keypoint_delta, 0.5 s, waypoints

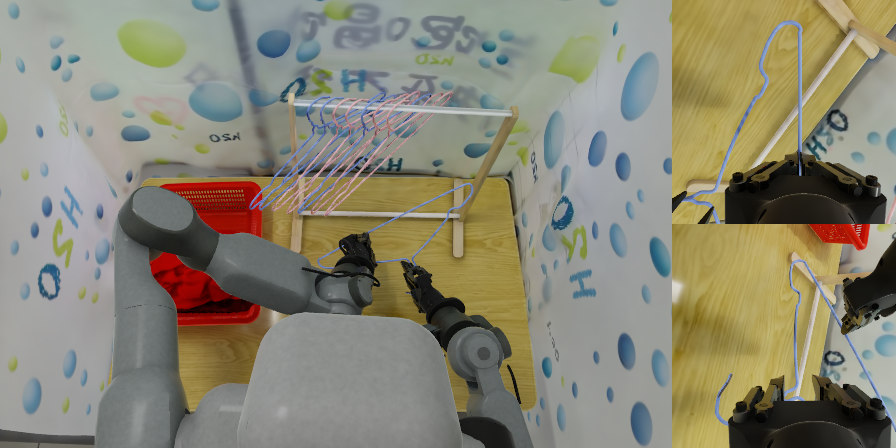R 153 1196 381, -30 64 70, -24 -77 60, 33. L 68 1189 462, 21 69 70, -55 -51 66, 4. Camera 1352, 0 93 38, 100 0 0

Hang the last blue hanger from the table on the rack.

R497518518497502497496495502 L500500500502502497498498503
